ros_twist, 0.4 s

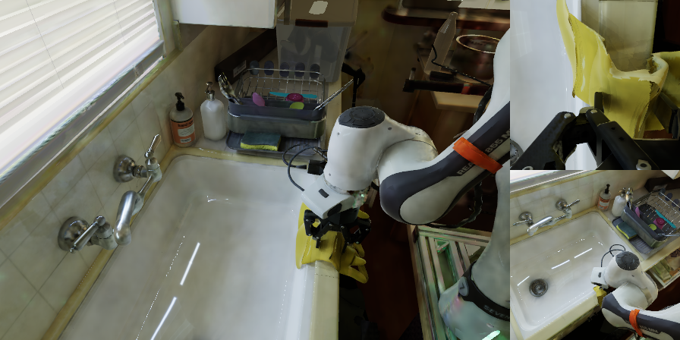R 326 -40 213, 0 0 -100, -100 -3 0, 54. Camera 391 433 828, 18 -73 -66, -97 -24 0

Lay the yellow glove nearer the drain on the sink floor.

twist: {linear: {x: -0.001, y: 0.000, z: 0.008}, angular: {x: 0.00, y: 0.00, z: 0.00}}
gripper: {position: 0.017}
